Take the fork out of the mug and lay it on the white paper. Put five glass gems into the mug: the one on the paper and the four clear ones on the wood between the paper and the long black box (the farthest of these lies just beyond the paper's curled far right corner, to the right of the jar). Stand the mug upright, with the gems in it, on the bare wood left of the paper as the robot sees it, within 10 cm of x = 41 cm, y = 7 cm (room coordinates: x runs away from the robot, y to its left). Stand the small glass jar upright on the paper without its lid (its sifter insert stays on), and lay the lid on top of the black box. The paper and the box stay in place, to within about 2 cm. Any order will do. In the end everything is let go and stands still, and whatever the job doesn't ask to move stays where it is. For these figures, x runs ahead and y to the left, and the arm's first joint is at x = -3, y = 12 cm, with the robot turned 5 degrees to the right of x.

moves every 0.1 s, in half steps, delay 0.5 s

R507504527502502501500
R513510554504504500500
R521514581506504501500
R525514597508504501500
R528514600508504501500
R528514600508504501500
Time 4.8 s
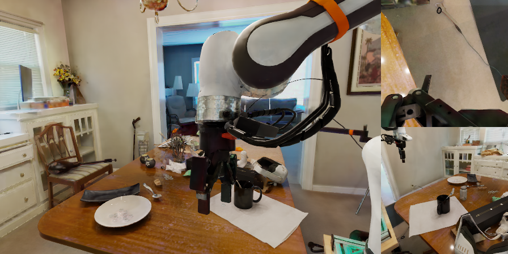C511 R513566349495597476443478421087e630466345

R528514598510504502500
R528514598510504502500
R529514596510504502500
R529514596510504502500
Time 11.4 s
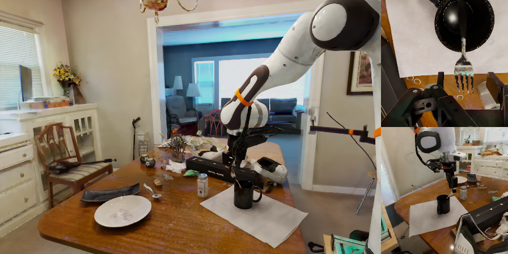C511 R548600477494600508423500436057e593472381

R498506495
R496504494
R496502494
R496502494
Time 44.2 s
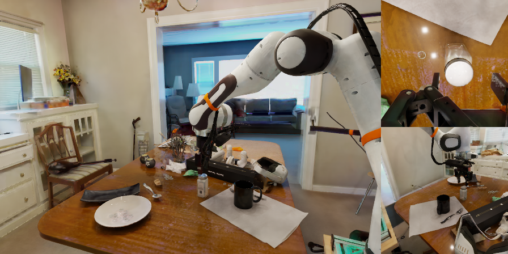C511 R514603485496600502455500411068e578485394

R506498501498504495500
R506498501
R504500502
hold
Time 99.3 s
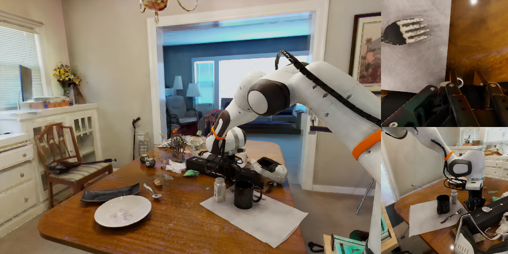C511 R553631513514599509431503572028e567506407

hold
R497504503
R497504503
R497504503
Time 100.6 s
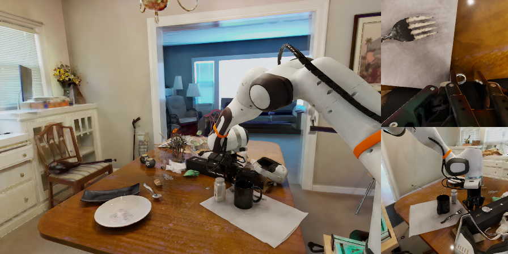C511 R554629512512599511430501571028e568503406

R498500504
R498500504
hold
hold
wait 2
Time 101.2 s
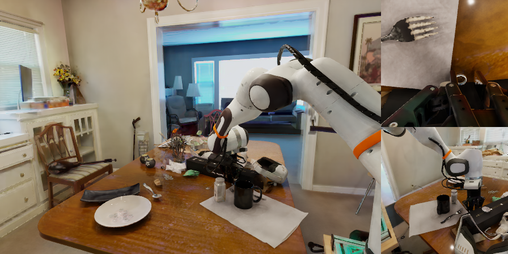C511 R554630512512599511430501571028e568503406

hold
R502506501
R504510502
R505514502
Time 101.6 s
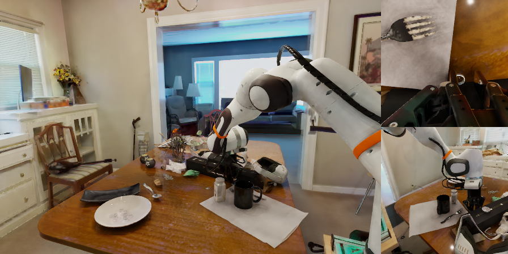C511 R554630513512599511430501571028e567504406

R502514505500498500500
R499512508500494500500
R495510511499486502500
R492508512498476504500
R491506509498480504500
R495502506498488504500
R495500502498494504500
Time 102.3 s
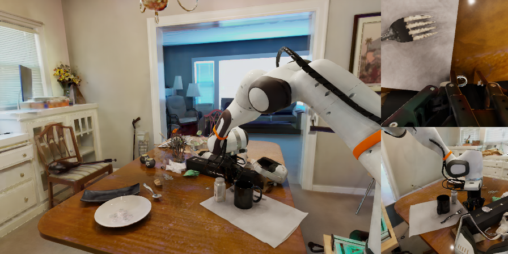C511 R554631513513599511430501571028e567505407

R494502499
R494502499
R495502498
R496500498
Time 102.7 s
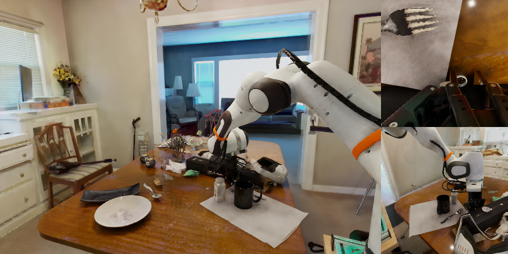C511 R554632514511599511423502564028e568506408

hold
hold
R500500496
R500500496
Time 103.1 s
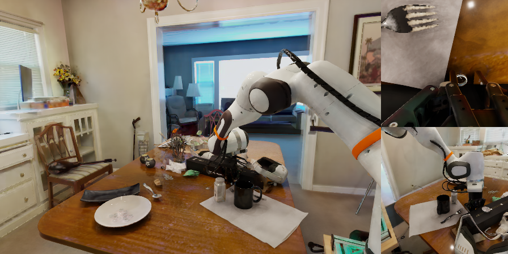C511 R554633515510599511423501563028e568506408

R500500496
R500500496500500500473
R500500496500500500473
R502500495498500499475
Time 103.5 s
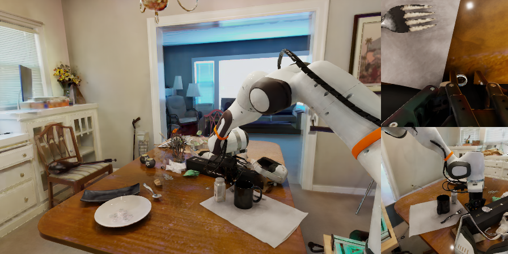C511 R553633515510599511422501563028e569506409

R504502495499500497484
R504502495499502497485
R504502495499502497485
R504502495499502497485
R504502495
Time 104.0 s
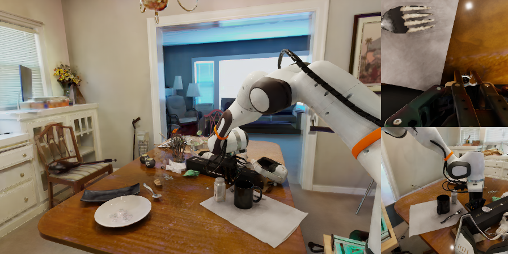C511 R553632515509599511422500563015e569506409

R504502495
R504502495
R504500495
R501476487
R499450478
R500430461497500501490
R499414447
R503408434498502505490
R507410424495502506490
R508414418495502506490
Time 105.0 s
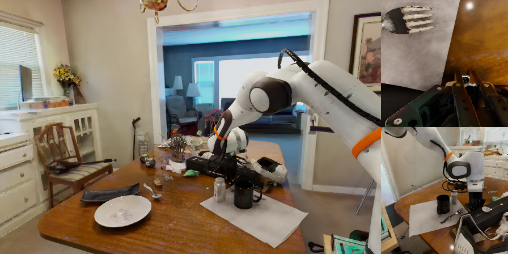C511 R553632514510599510422502563015e569504408

R509418416495502506490
R509420416497502507490
R509422416497502507490
R510424415497502507490
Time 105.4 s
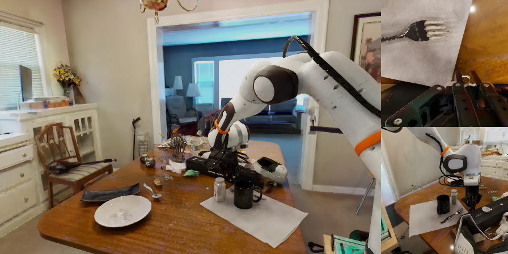C511 R553623506509599508422502563015e571496402

R510428415496502509490
R510436410496502509490
R508444407496502509490
R508458407497502507490
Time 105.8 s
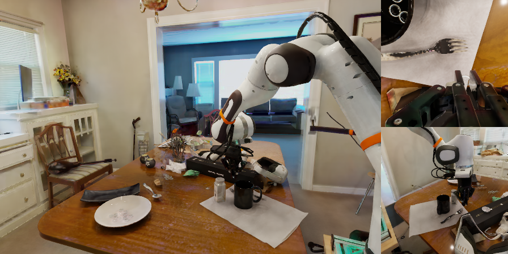C511 R554614495508600505422502563015e576486394

R508466407497502507490
R506476413499502506490
R505484419502502505490
R500508445506502507490
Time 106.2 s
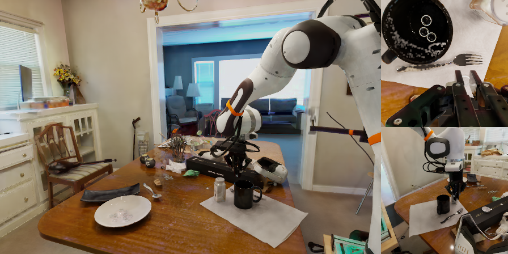C511 R556607482505600502422503563015e584477386

R498526471506502507490
R496524494506502505490
R494526513506504505490
R488526523506504505490
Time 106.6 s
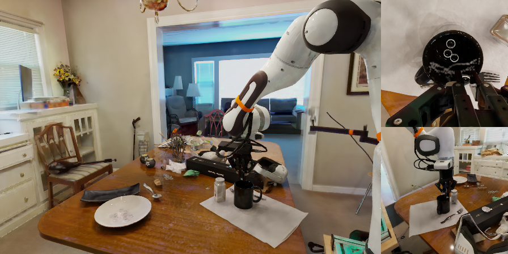C511 R558606467505600499422505562015e590472379

R486528527506502505490
R489528526505500504490
R489522526505500504490
R490516526505500504490
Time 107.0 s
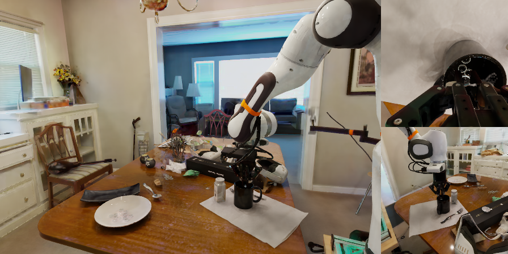C511 R559610461505600499422505562015e593471377

R490514526505500504490
R490514526504498506490
R492514527504498506490
R492512527505500504490
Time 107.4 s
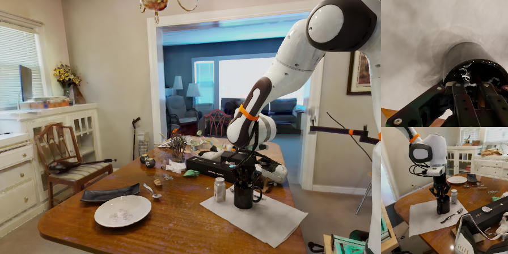C511 R559615461505600499423504563015e589472379

R492508527505500504490
R492504527505500504490
R493504525
R495504526
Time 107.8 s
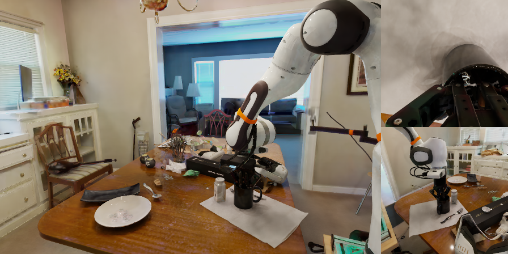C511 R558617461504600499423504563015e588473380

R494504524
R497504523
R496502518
R497498512
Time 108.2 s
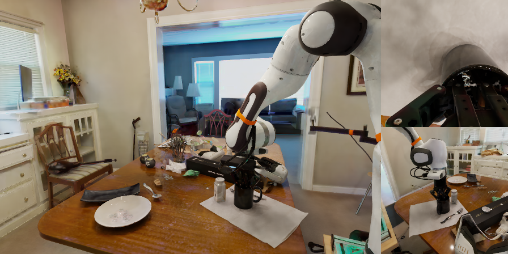C511 R558618462504600500423503564015e587474381

R497496507
R497496503
R497496503
R497496503
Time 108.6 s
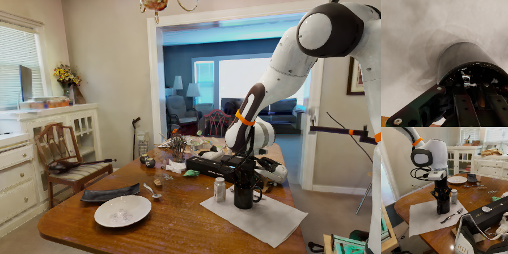C511 R558619464503600501423501564015e586474381

R497496501
hold
hold
hold
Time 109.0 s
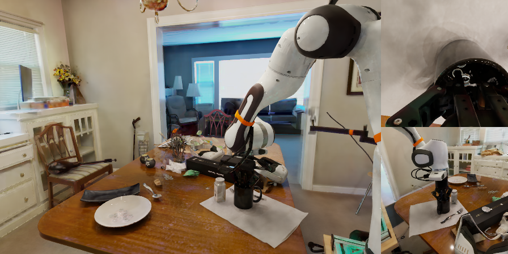C511 R558619465502600501423501563015e585475382

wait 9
R501498498500500500514
R501498498500500500505
R501498498500500500505
hold
hold
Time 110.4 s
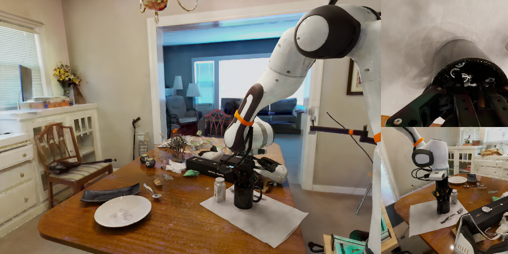C511 R557619465502600501423501563015e585475382

hold
hold
hold
hold
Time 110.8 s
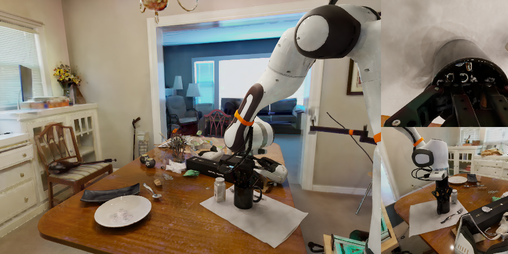C511 R557619465502600502423501563019e585475382

hold
hold
R502472496
R501442498
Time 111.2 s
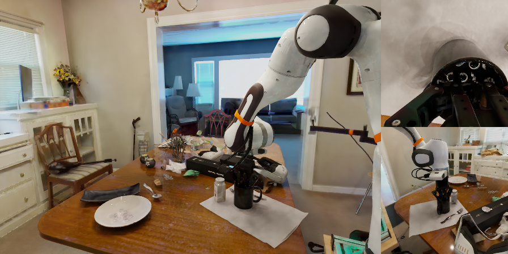C511 R557619465502600502423501563020e586474381

R501416498500500500507
R497398497497502501507
R476412514497502501506
R459432534
R442458555
R432480568
R425496576498500495500
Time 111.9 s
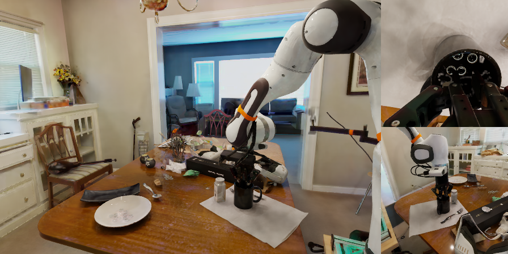C511 R558612466502600502422501563024e590472379

R418506580499500493500
R419514584499498493500
R418520586498498495500
R424542582
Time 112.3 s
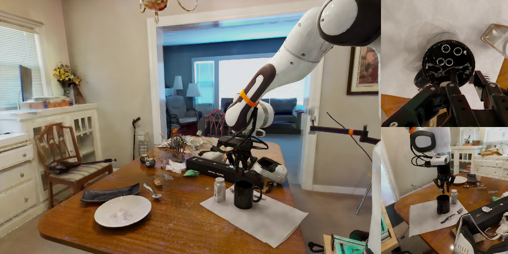C511 R553600469500600502422498562027e594470377

R430562578495498496500
R436580574495496496500
R438590571495496496500
R437594568497496497500
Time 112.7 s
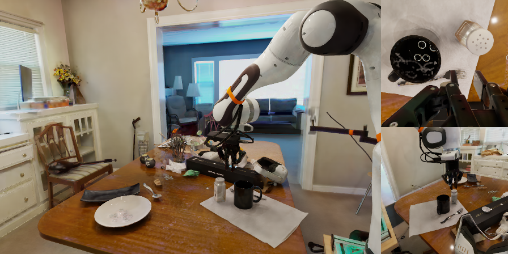C511 R543597479500600503422498563027e586474381

R435594567496496498500
R434592565496494498506
R438586560496494500506
R448572549496496500500
